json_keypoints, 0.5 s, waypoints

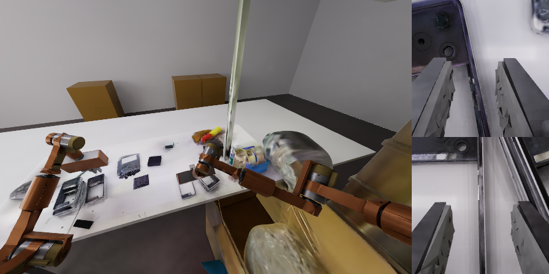R 815 70 86, 53 20 -82, 35 -94 -1, 22. L 842 572 105, 31 11 -94, 32 -95 -1, 14. Base. Camera 368 1 648, 82 0 -57, 0 -100 0
{"right": {"points": [751.3, 45.3, 184.4, 808.1, 89.6, 86.1, 822.8, 49.8, 85.8]}, "left": {"points": [804.7, 558.4, 218.0, 847.5, 555.4, 104.6, 836.3, 588.0, 104.8]}, "base": [0.0, 0.0, 0.000]}

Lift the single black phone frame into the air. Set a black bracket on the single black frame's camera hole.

{"right": {"points": [750.8, 45.9, 184.6, 807.7, 89.9, 86.3, 822.2, 50.8, 86.0]}, "left": {"points": [808.7, 548.4, 220.0, 851.4, 545.7, 106.6, 840.5, 577.6, 106.8]}, "base": [0.0, 0.0, 0.001]}
